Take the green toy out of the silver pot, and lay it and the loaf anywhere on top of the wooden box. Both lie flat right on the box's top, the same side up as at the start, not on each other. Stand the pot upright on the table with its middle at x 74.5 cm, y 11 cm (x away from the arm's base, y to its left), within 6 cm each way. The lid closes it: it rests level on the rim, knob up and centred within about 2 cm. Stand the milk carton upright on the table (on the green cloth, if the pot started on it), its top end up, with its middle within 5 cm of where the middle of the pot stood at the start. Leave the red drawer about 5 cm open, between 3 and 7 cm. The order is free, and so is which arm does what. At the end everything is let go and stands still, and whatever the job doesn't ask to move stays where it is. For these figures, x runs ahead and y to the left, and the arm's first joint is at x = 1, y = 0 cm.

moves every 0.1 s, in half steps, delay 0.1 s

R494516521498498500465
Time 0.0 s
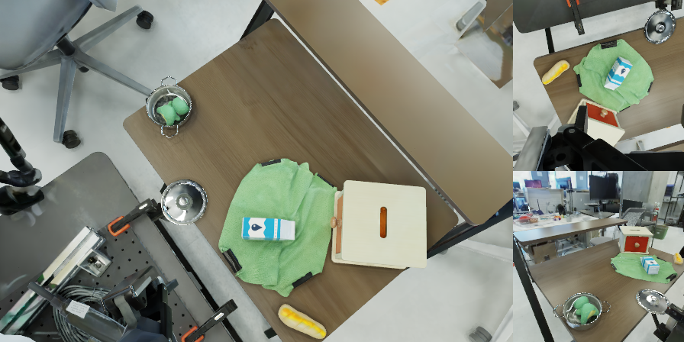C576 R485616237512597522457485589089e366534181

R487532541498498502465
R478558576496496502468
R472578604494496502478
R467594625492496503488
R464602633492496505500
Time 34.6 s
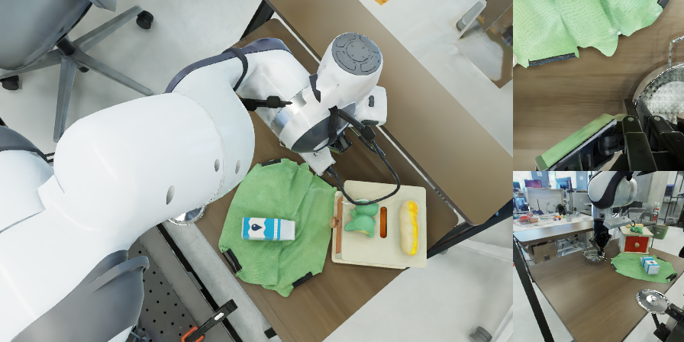C576 R536705320501600500435501576007e456581254

R494506496500500502531
R494506496500500502529
R498496500500500502519
R500488502502500500510
R500490502
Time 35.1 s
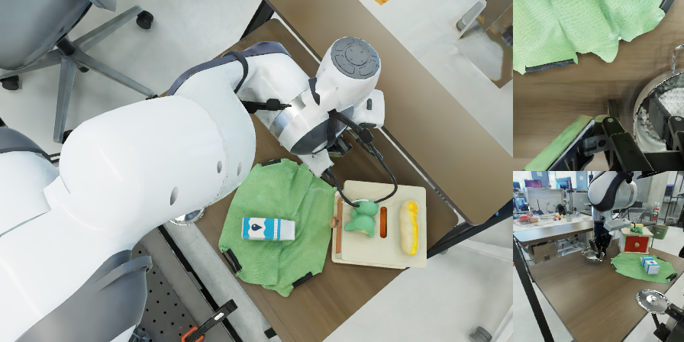C576 R536707320500600500435500576038e456582254

R500490500
R500490500
R500492498
R498492498
R498494496
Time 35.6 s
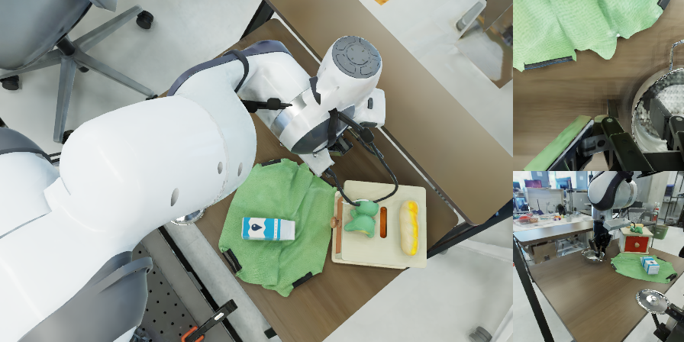C576 R536707320500600500435500576038e457582254

R498496496
R496470496
R496444494
R477416486498502502500
R456398475496504502500
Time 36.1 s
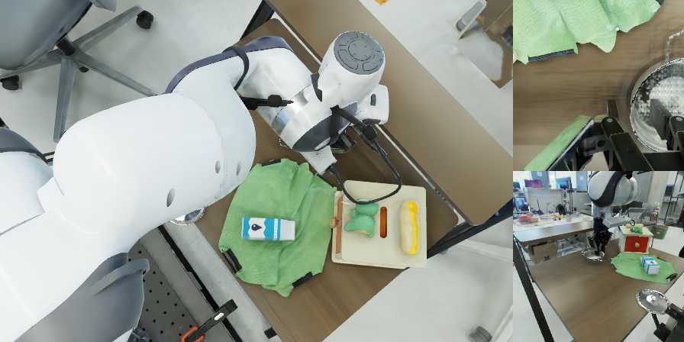C576 R537701321502600501435500576038e455577253

R410420455496512504500
R371446435496520504500
R338478420496528504500
R325496415498530500500
R321502409498532498500
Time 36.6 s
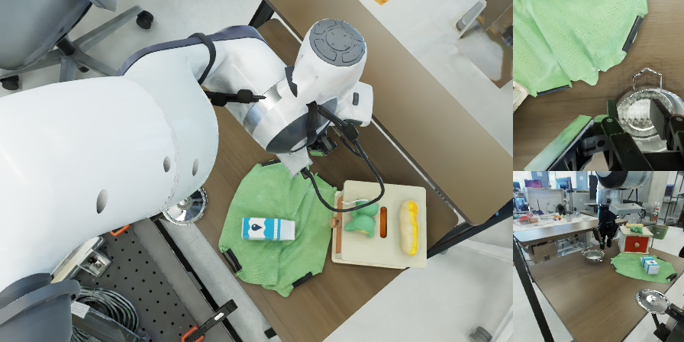C576 R519692314498600500442499582038e447561248

R324498405500534496500
R328494402500534496500
R332490404500534496500
R337488406500534496500
R341488410502534494500
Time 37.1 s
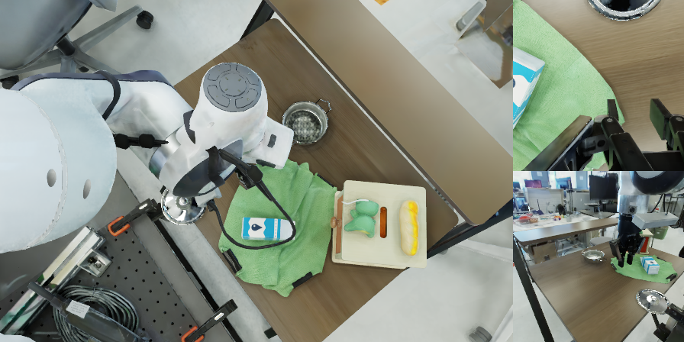C576 R487695299498600498458500591038e434545243

R358492420502532494500
R372496429502530496500
R414508450504522496500
R452522470504516496500
R485518487504512496500
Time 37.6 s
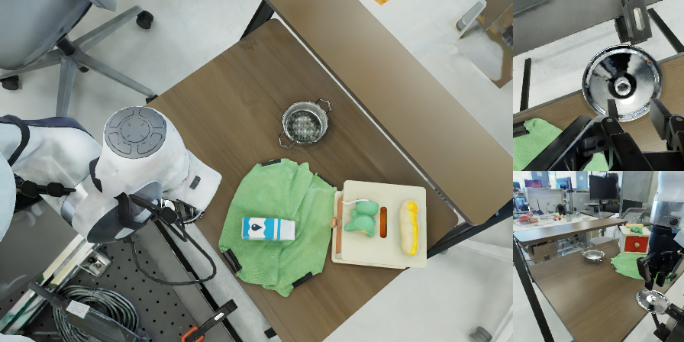C576 R463697286498600498470501595038e424538239

R504510500502508496500
R511504509502506496500
R513502513502506496500
R513502513502506496500
R513502513502506496500
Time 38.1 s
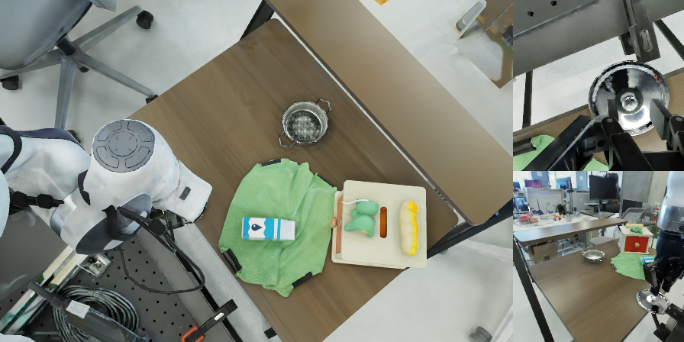C576 R462698285498600499472501596038e424538239

R513504511
R511504507
R508506505
R506504504
R502504502
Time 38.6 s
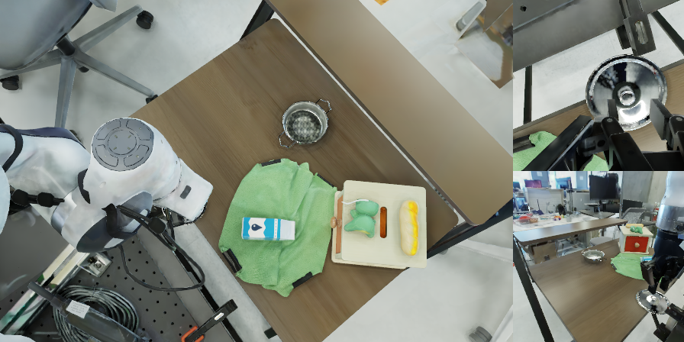C576 R464698286500600499474501597038e424538240

hold
hold
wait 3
R500518500
R500540500
R500556500
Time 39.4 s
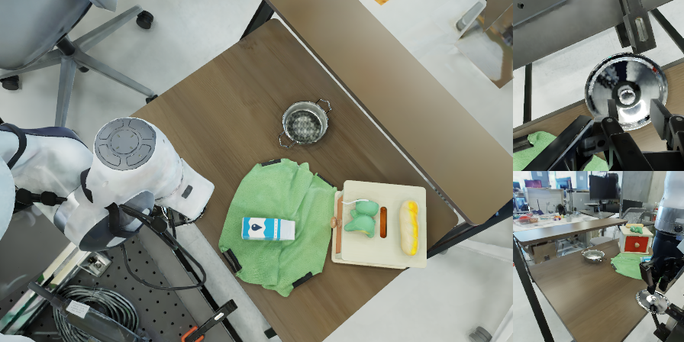C576 R464699286500600499475501597038e425540241

R498566500
R498552504
R498534506
R499516508
R500504506
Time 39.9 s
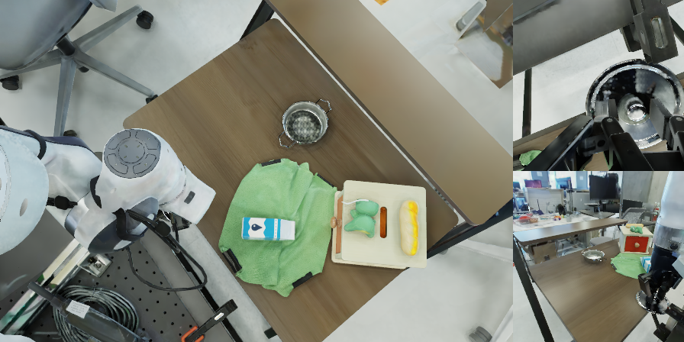C576 R464707286500600499475501597038e428544246

R498502504
R496502502
R496502502502498502463
R498502500502498502463
R500502496500498500466
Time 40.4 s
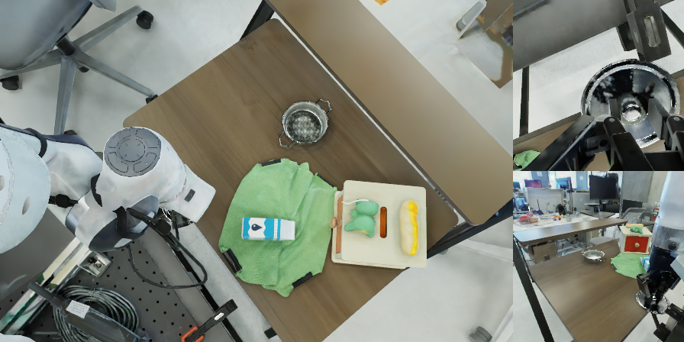C576 R464707287500600500475500597025e429545247

R500504494500496500476
R498504494500496500483
R498504494500496500483
R498504494500498500484
R498504494
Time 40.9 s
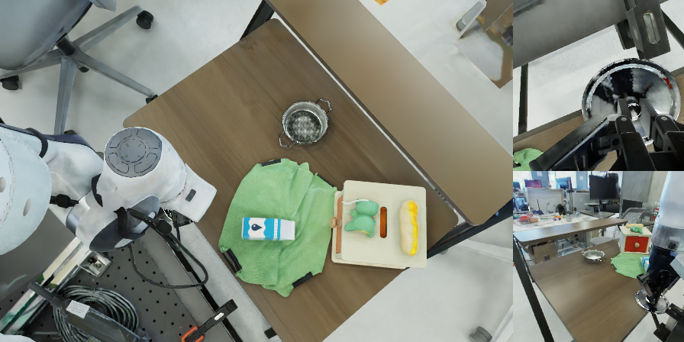C576 R464707287500600500474500597017e429545246

R498504494
R498504494
R498504494
R498504494
R498504494
R498504494
R498504494
R498504494
R498504494
R498504494
R498504494
R516488495
R536472497
R542452499
R542434501
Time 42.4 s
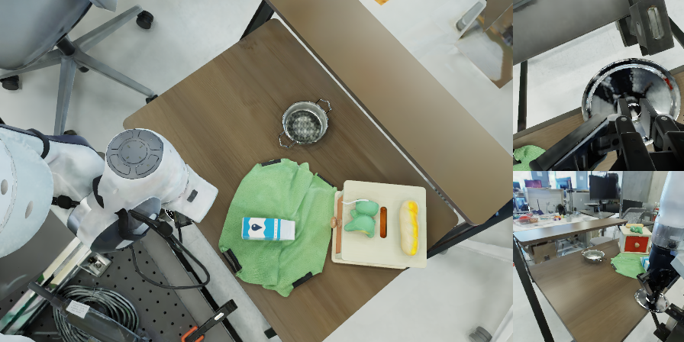C576 R467707287501600501474499597017e429544245

R545422515
R552416526
R557426532
R559438532
R567448535
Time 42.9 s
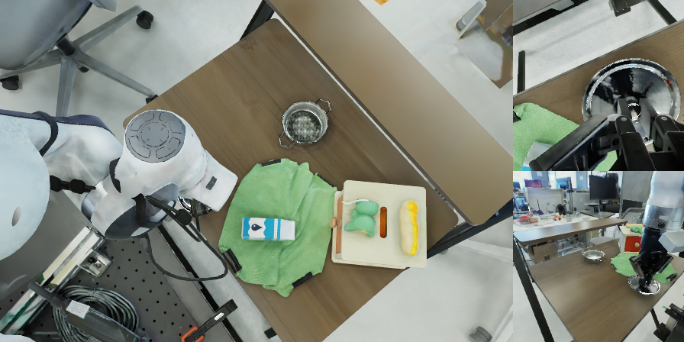C576 R475697293501600502475498597017e429542242

R575454539494498502490
R598456557494498502490
R620458571494498502490
R637466584494500500490
R647476591494500500490
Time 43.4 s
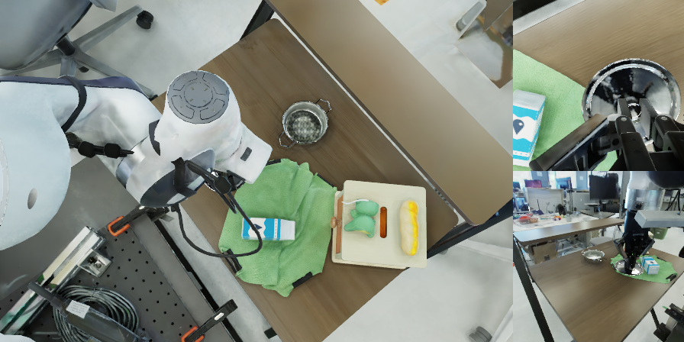C576 R491690304500600502474498597017e432545244

R651490595494500500490
R652502599492498501490
R652512599492498501490
R650518599494498500490
R629528585494498500490
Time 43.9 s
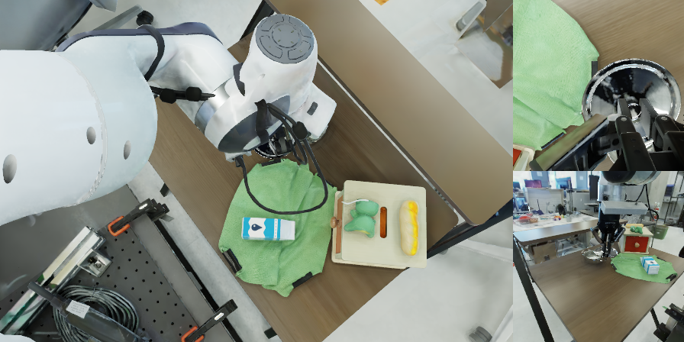C576 R518690322500600502474498597017e443561252

R608536570494500500490
R572538547494500500490
R542536531
R523518516
R513500509
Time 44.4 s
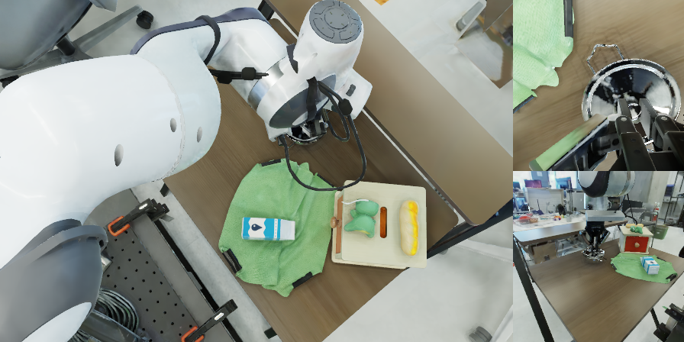C576 R528699329500600502474499597017e450575257

R508484505
R506476502
R504478500
R502482498
R502488496
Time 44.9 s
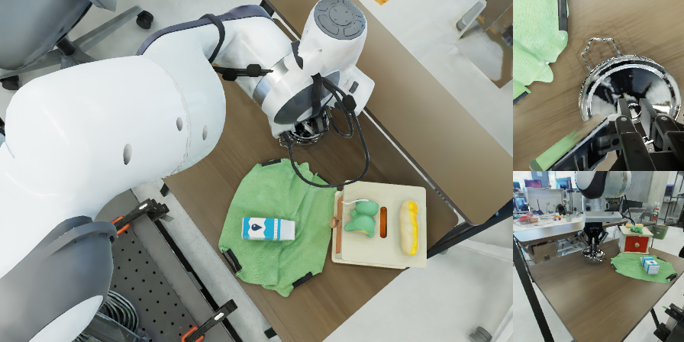C576 R529697330500600501474499597017e450577258

R502494494
R500498494
R500500496
hold
hold
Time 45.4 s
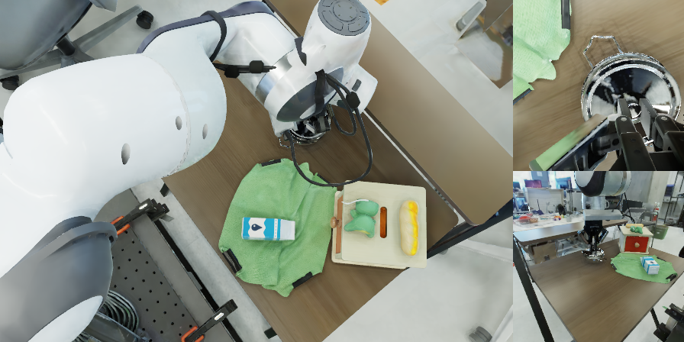C576 R529697330500600500474500597017e450577258

hold
hold
hold
hold
hold
hold
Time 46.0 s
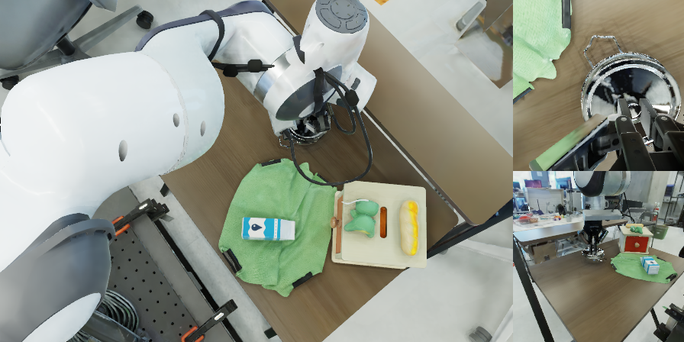C576 R529697330500600499474501596017e450577259

hold
R496508496
R496516496
R496522496
R496526498
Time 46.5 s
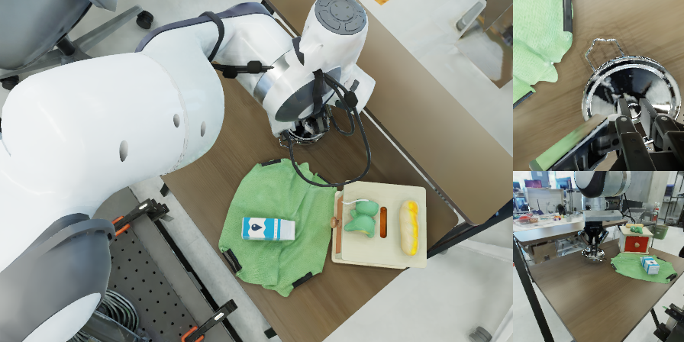C576 R529698329499600499474501597017e450577259

R500520502
R502516506
R507510508
R507508510
R507508510
R507508510
R507508508504500498520
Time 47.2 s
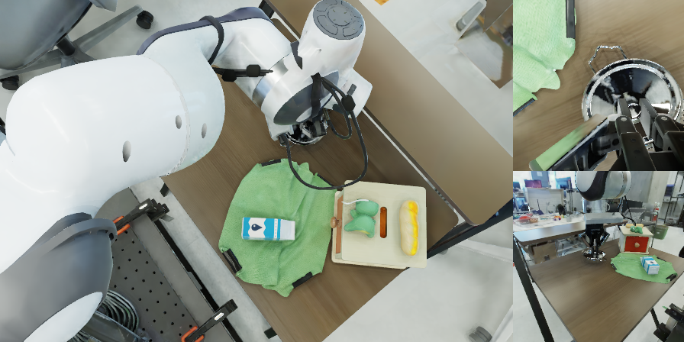C576 R528700328499600498474501597017e450578259

R504508506502500500520
R500508504502500500520
R500506504502500500510
R500504502
R498504502
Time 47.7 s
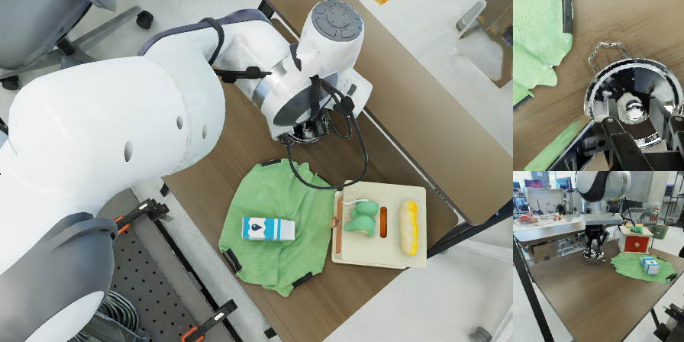C576 R529700329500600499474501597036e450578259

R498504500
R498504500
R498504500
R498504500
R498504500
R498504500
R498480498
R496458496500500504500
R490448467499506512532
R483438437495510520532
R470432390492516533529
R459430359493520543520
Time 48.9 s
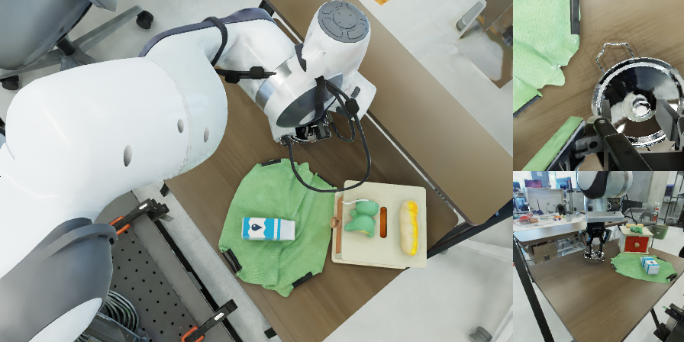C576 R529697323496600497478502598058e451575256

R450428341494522549510
R442428338498522552500
R438428340500522554500
R434428344502520554500
R435432352504520552500
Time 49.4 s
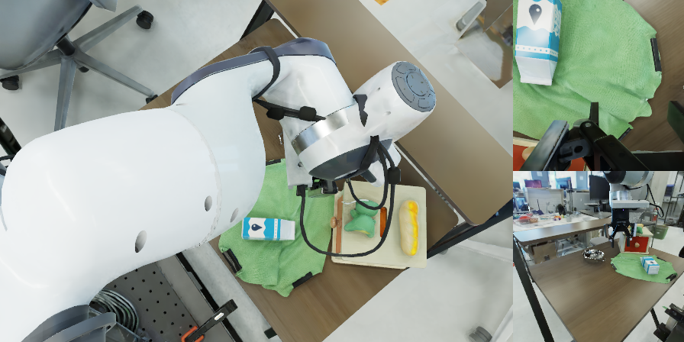C576 R523690290464593495497504600068e456568243

R438436362508518550500
R440466392509514541500
R442494420509510533500
R447512458508504521500
R453520487507500514500
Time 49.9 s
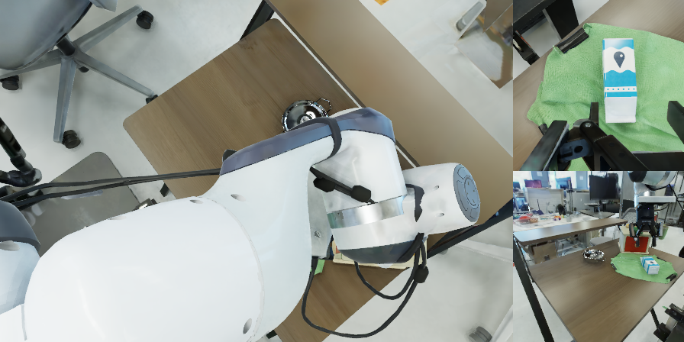C576 R517690271447585500506503600068e460566235

R466508505507498508500
R483496511508498503500
R493486511508498501500
R499482510508498501500
R499480510508498501500
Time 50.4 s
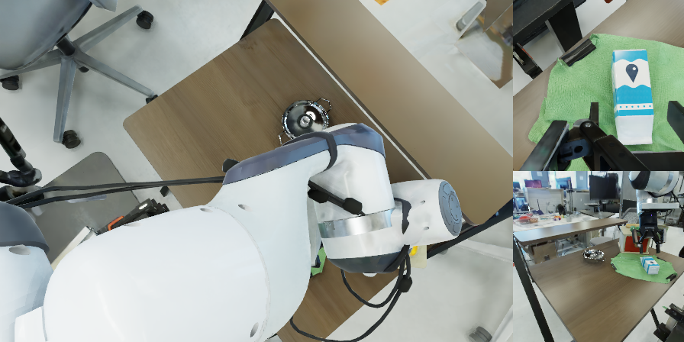C576 R513694270444583501506504600068e461566234

R499480510508498501500
R498480506506498502500
R500482502
R498484500
R498488498
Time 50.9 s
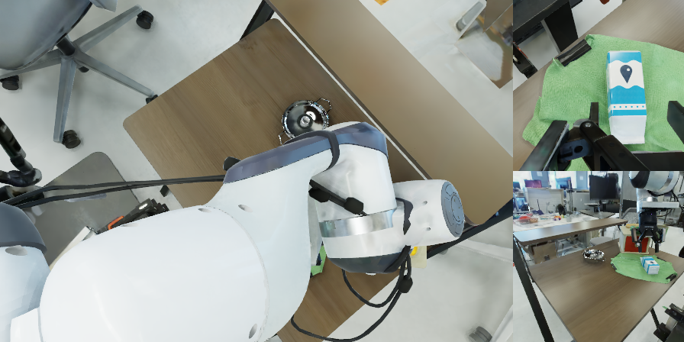C576 R513692272445583503505500600068e460566234

R494492496
R494496494
R494500494
R498500496
R498502496
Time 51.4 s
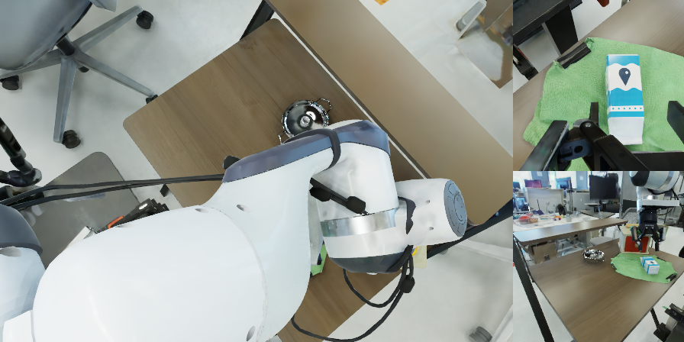C576 R513691272444583503505500600068e460565234

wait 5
R492514501
R480530501
R474542502
R472550504
R475554508
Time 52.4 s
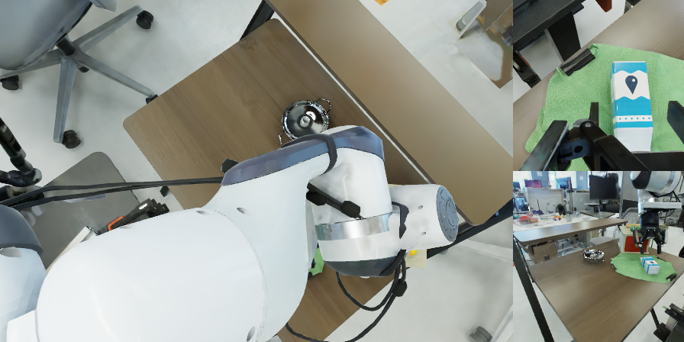C576 R509694270442581503506501600068e460565234

R477554512502498494500
R481552513502498494500
R485548513502498494500
R493538513
R499528514
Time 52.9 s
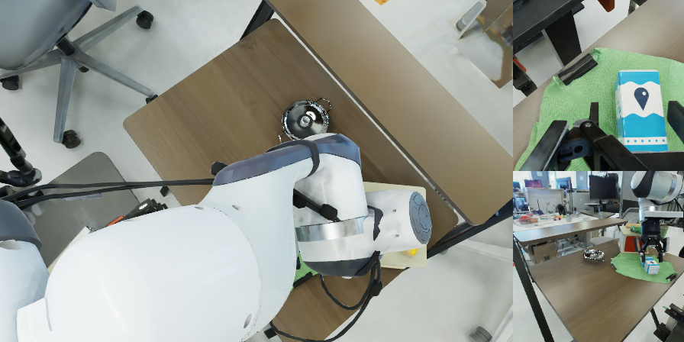C576 R504701270442581502505501600068e460566235

R505520514
R507516514
R509516513
R509516513
R505514512500500496460
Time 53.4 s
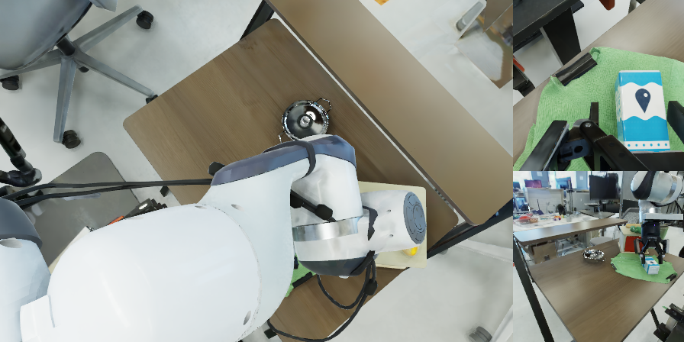C576 R504702270443582502505500600068e460566236

R503512508500500498460
R502508504500500498460
R502504502500500500460
R502500500500502500460
R502498500498502500463
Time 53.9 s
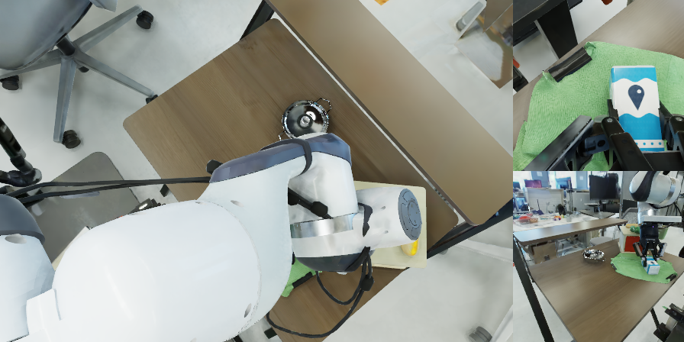C576 R504704271444583502504500600037e460567236

R502498500498502500464
R502498500498500500464
hold
hold
hold
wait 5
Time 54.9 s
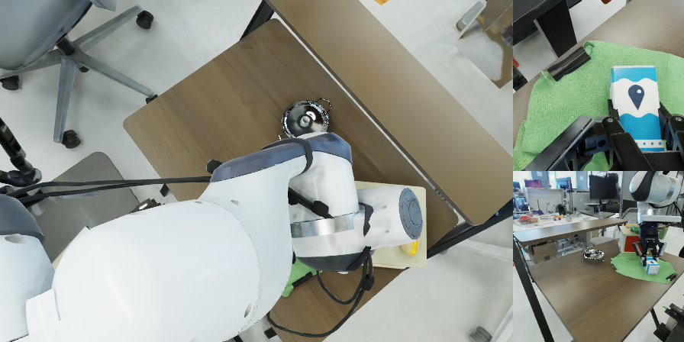C576 R505703272444583503505500600037e460567236

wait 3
R500498496
R500470496
R500442496
R492426507500490494490
R485418515501480486490
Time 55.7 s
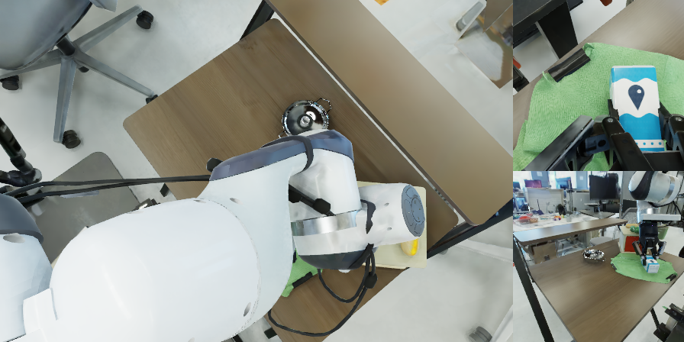C576 R505700272444583501504501600037e458565237

R466430531502462474490
R447444544503446466490
R434458555511432457490
R428466559517424453490
R426466558523420454490
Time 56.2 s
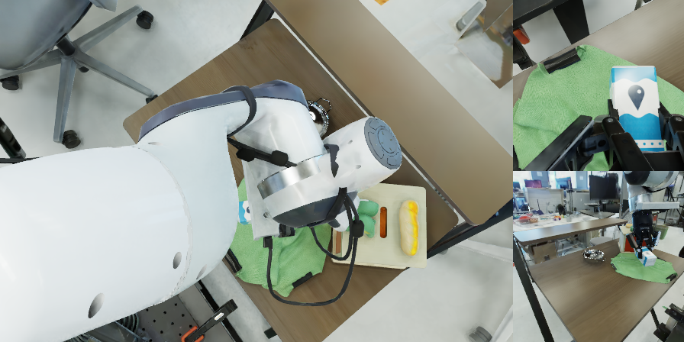C576 R501692283464592487474503596037e448554240

R428462552527418456490
R429462547533418457490
R431462547537418459490
R431464547539418463490
R431464547542416465490
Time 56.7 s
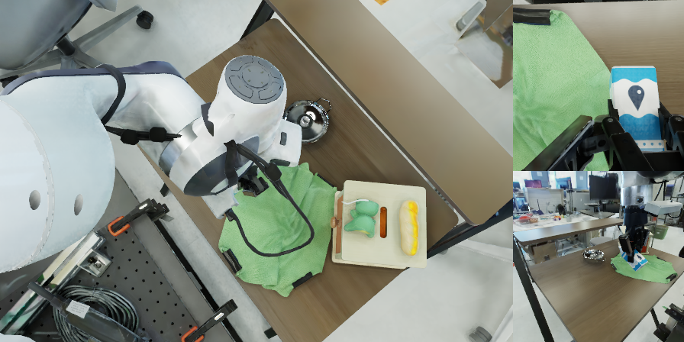C576 R490688297494600494432500573037e435544239

R431466549544416469490
R433468549546416471490
R435472549548418476490
R441474548551420480490
R451478544549422484490
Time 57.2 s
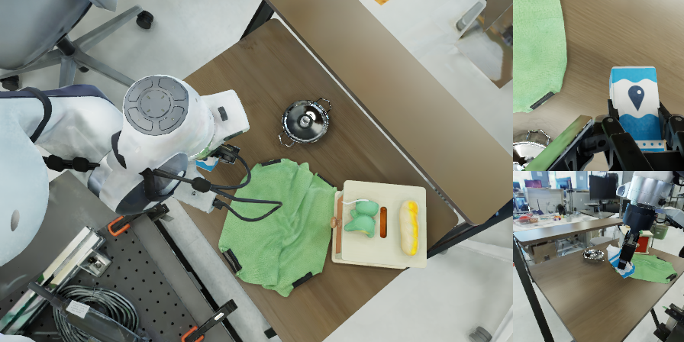C576 R477685311504597524405497530037e433540233

R474484526537444487490
R475490536539444489490
R468496549546438493490
R455498566554428496490
R451500574558424504490
